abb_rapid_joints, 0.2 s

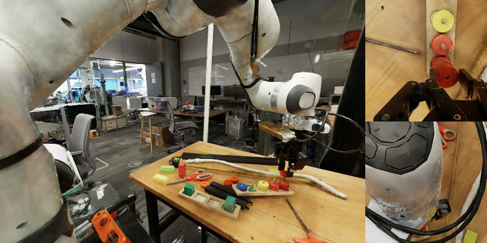R joints -13 50 2 -83 2 130 21, 691 -136 84, -5 7 -100, 58 82 2, 35. Camera 62 -303 398, 63 75 -21, 76 -65 -3
MoveAbsJ [-13.5,49.8,1.9,-83.1,2.3,129.6,21.4], vmax, fine, tool0;
g_MoveTo 35.3;

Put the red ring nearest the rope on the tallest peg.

MoveAbsJ [-13.5,49.8,2.0,-83.3,2.4,129.7,21.4], vmax, fine, tool0;
g_MoveTo 0.0;
